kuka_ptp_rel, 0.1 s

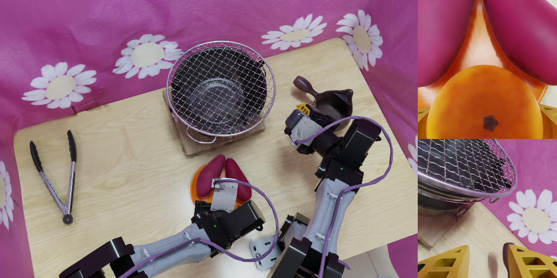R joints -48 54 27 -8 -57 -70, 265 -319 173, 92 24 -31, 38 -71 59, 27. L joints -79 97 52 -25 -26 -49, 136 -93 36, 49 -22 -85, -43 -90 -1, 72. Camera -60 5 1078, 34 -11 -93, -32 -95 0

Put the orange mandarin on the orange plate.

R: PTP_REL {A1 0.07, A2 0.49, A3 -1.17, A4 3.06, A5 -2.02, A6 -2.37}
R: GRIP(26.8)
L: PTP_REL {A1 -0.21, A2 0.09, A3 0.15, A4 -0.18, A5 -0.16, A6 -0.19}
L: GRIP(31.7)
